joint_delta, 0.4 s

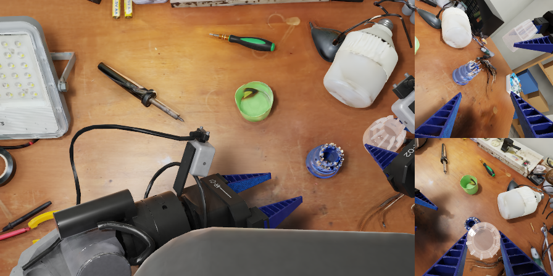R joints 3 -54 -4 -143 -62 74 -96, 310 -194 181, 45 46 -77, 71 -70 0, 48. L joints 0 38 -44 -119 67 20 93, 246 -62 118, 39 -87 -30, -51 -47 72, 80. Camera 138 4 880, 23 5 -97, 2 -100 -5

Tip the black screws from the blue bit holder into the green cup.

R502508493499500504492457 L376477423597381502654501
